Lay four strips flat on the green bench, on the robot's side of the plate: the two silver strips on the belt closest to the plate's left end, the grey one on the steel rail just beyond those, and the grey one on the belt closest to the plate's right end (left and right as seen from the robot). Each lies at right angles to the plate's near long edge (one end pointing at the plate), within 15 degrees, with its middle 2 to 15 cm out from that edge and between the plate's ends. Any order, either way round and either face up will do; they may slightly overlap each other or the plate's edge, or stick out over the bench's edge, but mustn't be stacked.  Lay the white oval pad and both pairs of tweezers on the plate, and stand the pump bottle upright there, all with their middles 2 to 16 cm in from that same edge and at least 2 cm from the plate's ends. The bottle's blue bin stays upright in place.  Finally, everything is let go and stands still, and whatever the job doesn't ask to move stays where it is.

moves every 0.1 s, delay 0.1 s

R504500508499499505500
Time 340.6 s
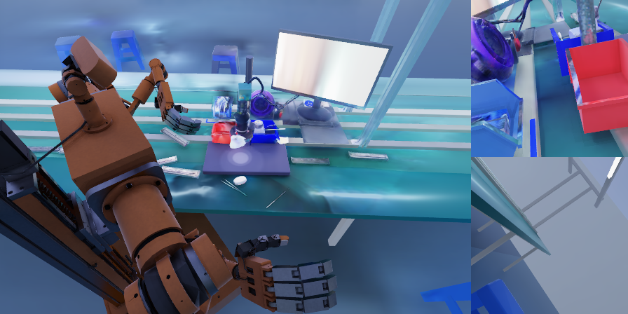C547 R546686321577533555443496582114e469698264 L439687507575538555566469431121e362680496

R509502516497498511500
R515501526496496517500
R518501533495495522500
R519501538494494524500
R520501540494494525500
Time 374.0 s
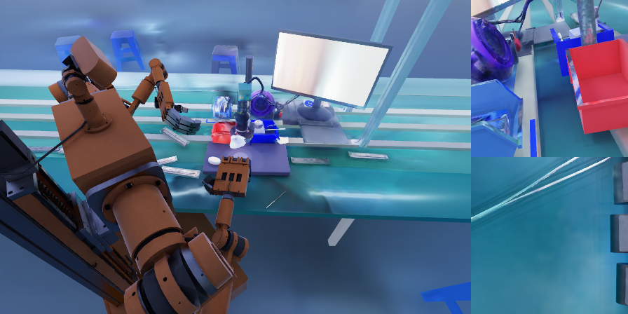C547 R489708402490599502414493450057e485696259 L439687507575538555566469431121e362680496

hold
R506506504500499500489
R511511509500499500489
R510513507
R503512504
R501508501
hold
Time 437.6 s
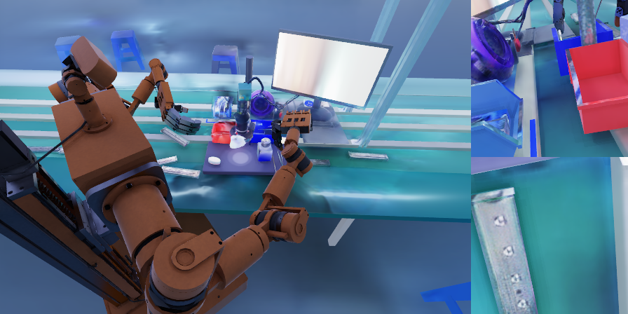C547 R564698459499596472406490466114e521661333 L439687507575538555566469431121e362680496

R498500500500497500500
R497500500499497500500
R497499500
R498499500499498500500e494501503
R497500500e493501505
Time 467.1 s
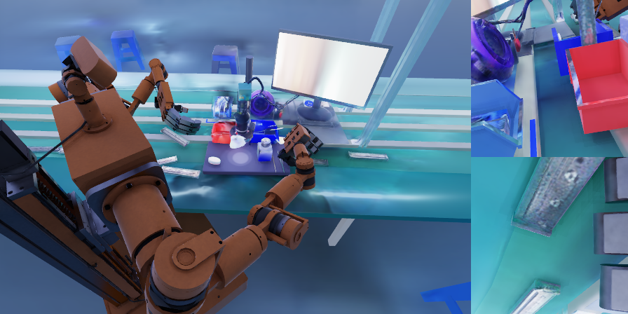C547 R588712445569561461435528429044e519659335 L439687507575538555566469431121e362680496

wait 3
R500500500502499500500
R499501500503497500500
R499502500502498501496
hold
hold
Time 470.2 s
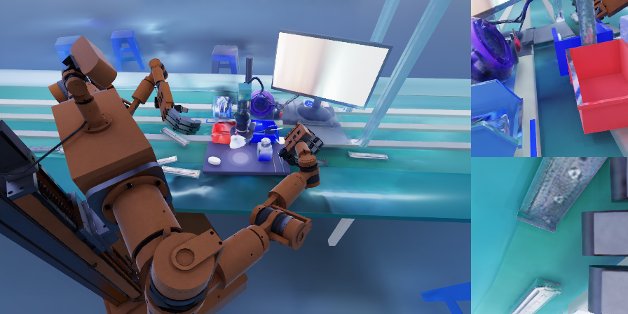C547 R588710444568561460436524427034e521657335 L439687507575538555566469431121e362680496

R500495500493500500500
R498496498494500500500
R498498496495500500500
R499499496496500500500
R500499496497500500500
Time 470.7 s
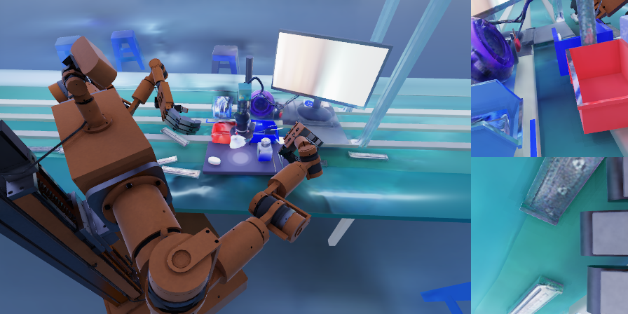C547 R587708443569556454436516425033e520650340 L439687507575538555566469431121e362680496

R499500496
R500500496
R500500500
R500500500
hold
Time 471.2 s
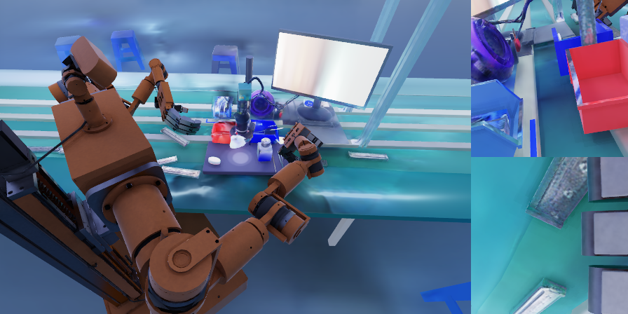C547 R587708442569555453436514424033e520650340 L439687507575538555566469431121e362680496

hold
hold
hold
R500493498501501500500
R499487495503501500500
R498489492508503502511
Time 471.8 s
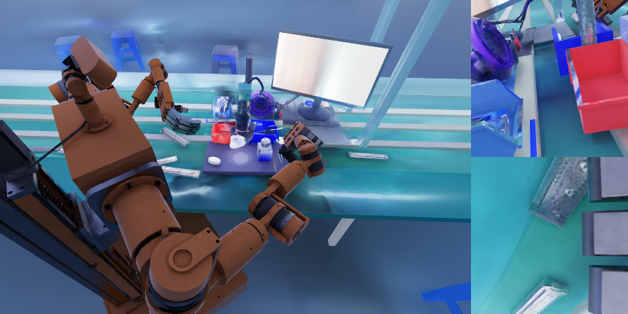C547 R587705442568556453436515425033e519652339 L439687507575538555566469431121e362680496

R497494489512506504511
R496496489514511509514
R495495490515513513513
R497494494512513516514
R497496497508513519510
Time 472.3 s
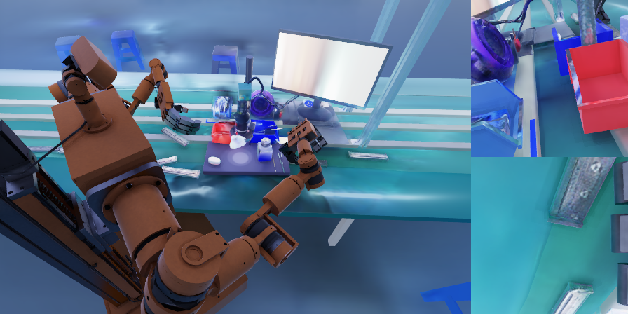C547 R585701437551575457422519441061e514666332 L439687507575538555566469431121e362680496

R497496501506514520514
R497496503505514520512
R494497505504513520511
R493499507504513519508
R492499509505514518500
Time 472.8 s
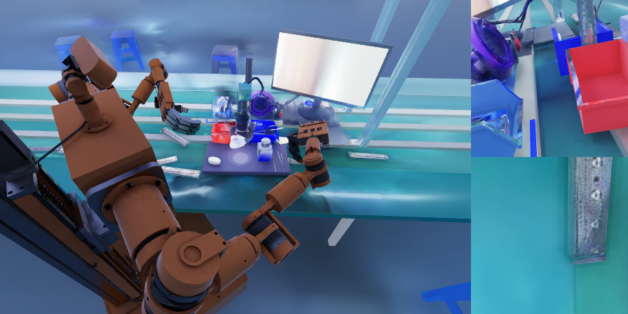C547 R582700438506591459407490464086e515663334 L439687507575538555566469431121e362680496

R492500511505514517500
R494501510504511514500
R496501508503509511500
R498506505501505506500
R499513502500502502500
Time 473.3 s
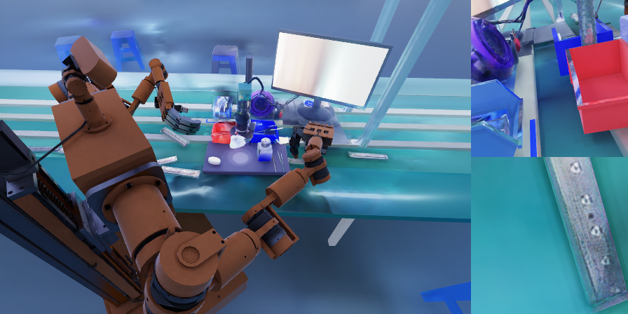C547 R578700443474591468407467482086e515659336 L439687507575538555566469431121e362680496

R499508501
hold
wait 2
R500501500
R500502500
R500502501
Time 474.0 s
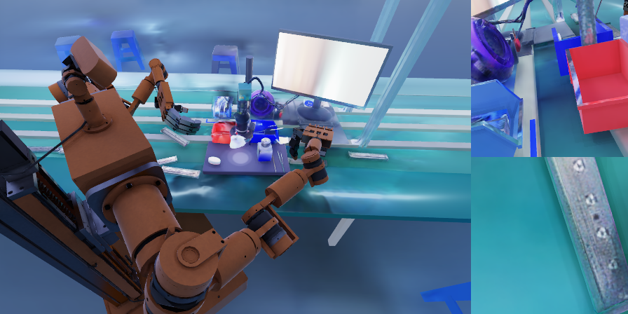C547 R578703443473591468407466484086e515659336 L439687507575538555566469431121e362680496

R500503501
R499503501
R499502501
R500502501
R500502501
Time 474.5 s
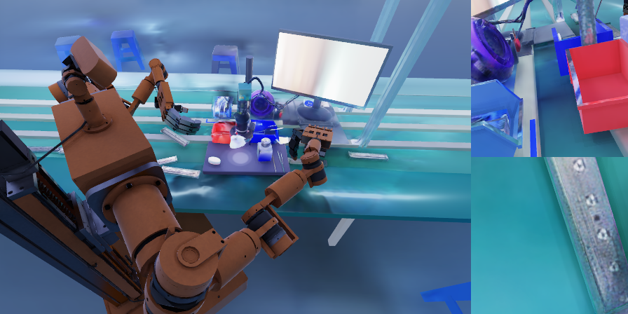C547 R578705443473591468407466484086e515659337 L439687507575538555566469431121e362680496

R499502501
R500502500
R500503500
R500503501
R500500500
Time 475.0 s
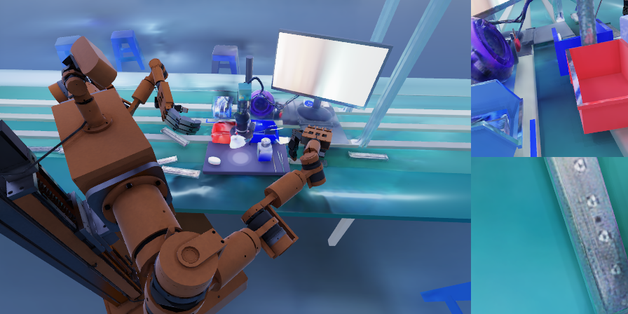C547 R578706444473591468407466484086e515659337 L439687507575538555566469431121e362680496

R500500500
hold
hold
R500501500
R500502500
R500503500
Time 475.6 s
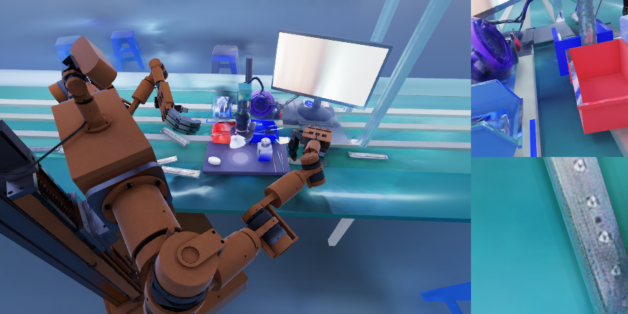C547 R578706444472591468407466484086e515659337 L439687507575538555566469431121e362680496

R500500500
R500500500
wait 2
R499500495
R499499489
R500501484
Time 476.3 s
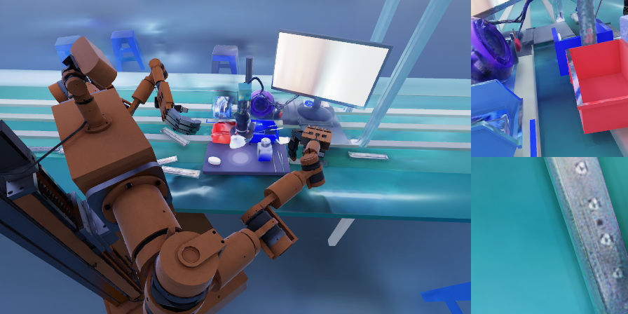C547 R577706443472591469408466483086e515660336 L439687507575538555566469431121e362680496

R501502482
R503502482
R506502483
R509501484
R511501485
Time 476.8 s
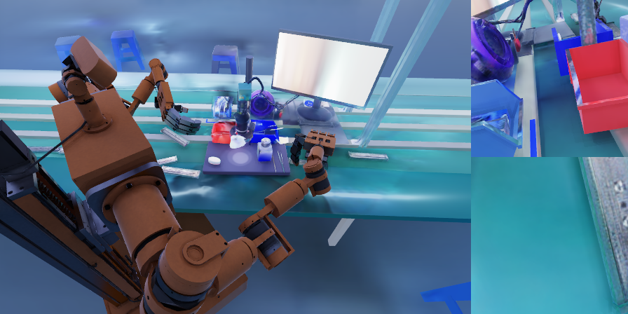C547 R580705434472591469407466483087e514666331 L439687507575538555566469431121e362680496

R513501486500502500500
R513501486
R509501486499504500500
R505501487500506500500
R498502489499511499500e486517492
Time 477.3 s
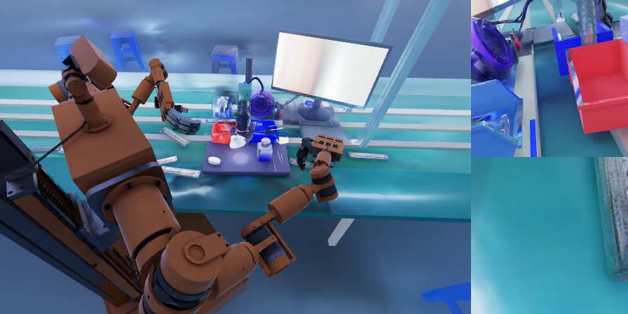C547 R585705428470591471407466488087e514669328 L439687507575538555566469431121e362680496

R490501491499515500500e476519495
R489504491498513498500
R489504492499511498500
R490503492499509500500
R491502492499508500500
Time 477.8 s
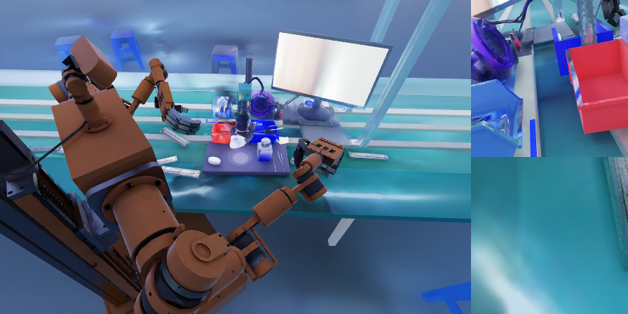C547 R581704424465591479406466509087e503676328 L439687507575538555566469431121e362680496

R494501496499505500500e495506496
R499501499e507504492
R503495500
R503489502
R502485501
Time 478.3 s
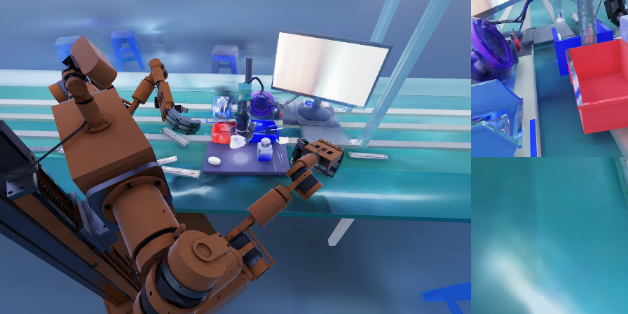C547 R579703422463590479407465516086e501677327 L439687507575538555566469431121e362680496

R501483501e512498497
R500491500e510500495
R502498498
hold
hold
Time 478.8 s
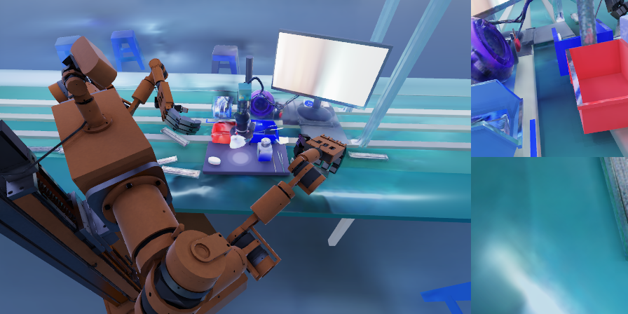C547 R580699423464591479407466516086e504676327 L439687507575538555566469431121e362680496

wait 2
R501500500500496498500
R502500500499491496500
R504500501499486494494
R504500502499482492494
R504500502500482491500e529501475
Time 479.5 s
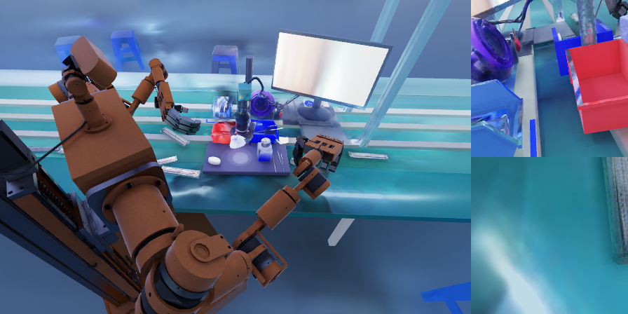C547 R581700422474592472404474501080e509677322 L439687507575538555566469431121e362680496

R504501503500482490500e527500476
R505502504500483488494
R504502506501485488493
R504503507501486488500
R505503508501486488500
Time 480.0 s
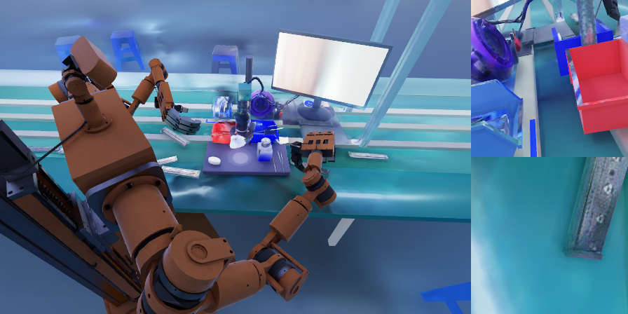C547 R583701424506594467405496470072e520676313 L439687507575538555566469431121e362680496

R505503510500486488496
R505504511499486488500
R506505511498485489500
R505505512497485491500
R504504509497489494500
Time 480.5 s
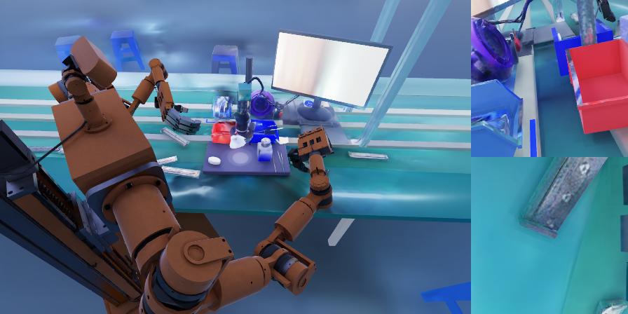C547 R588703429537588470418516445066e524673315 L439687507575538555566469431121e362680496

R503504507498491496500
R502502503499495498500
hold
hold
hold
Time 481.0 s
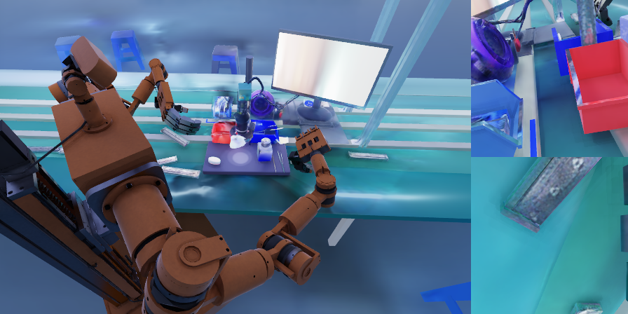C547 R589705431545585472425519437066e526668319 L439687507575538555566469431121e362680496

hold
R504504506497501498500
R508507510494502496500
R505509508496501497500
R502511503
R500507501
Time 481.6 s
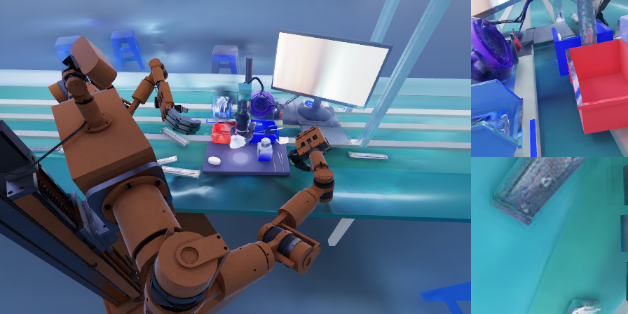C547 R591708434548581467425519436066e526665323 L439687507575538555566469431121e362680496

hold
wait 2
R499501500
R500502500
R500502500
R499502500
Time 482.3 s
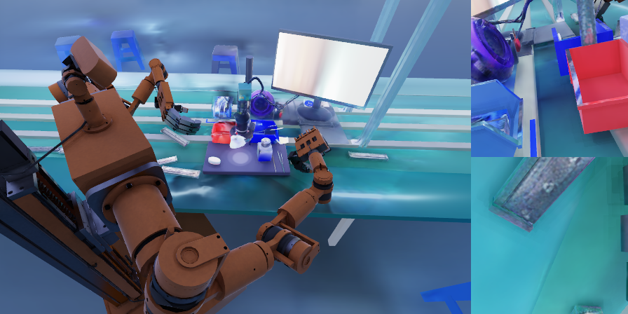C547 R591709434548582467425519436066e526665324 L439687507575538555566469431121e362680496

R500503500
hold
R499501500
R500500500
hold
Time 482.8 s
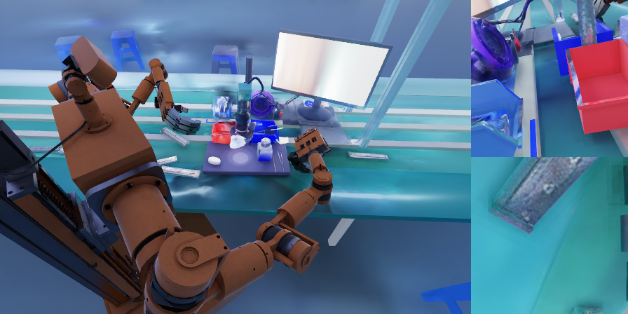C547 R591710434548581467425519436066e525665324 L439687507575538555566469431121e362680496

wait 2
R500502501500500500491
R500503502500500500491
R501504503500500500495
R501505504500500500492
R501504503
R500503502
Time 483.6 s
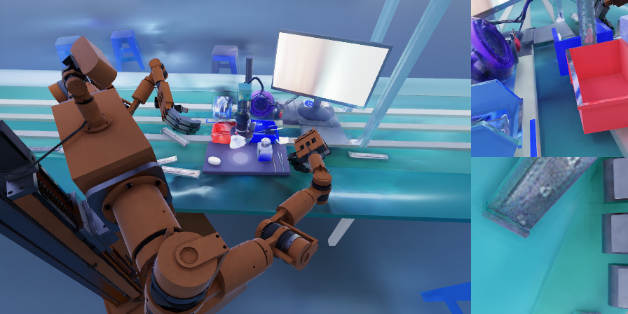C547 R591712435548581467425519436049e525664326 L439687507575538555566469431121e362680496

R501502501500500500492
R500501501500500500492
R500500501500500500494
R500500500500500500492
hold
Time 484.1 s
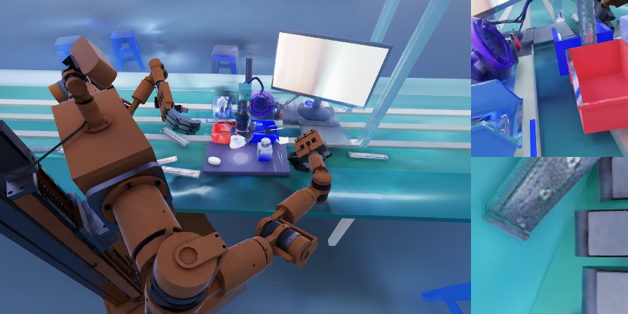C547 R591713436547582468425518437032e525663327 L439687507575538555566469431121e362680496

hold
hold
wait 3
R500500500500500500495
R500500500500500500495
hold
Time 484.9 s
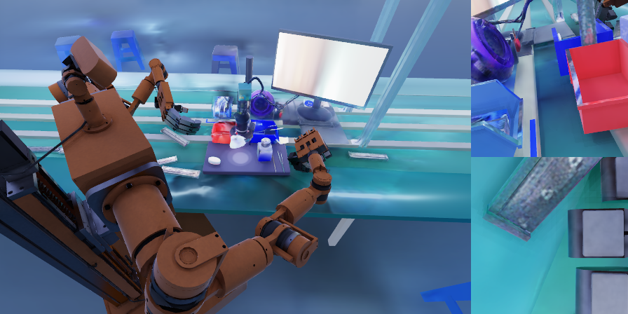C547 R592713436548582468425519437026e525663327 L439687507575538555566469431121e362680496

hold
hold
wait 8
R500498500
R500496500
R500494500
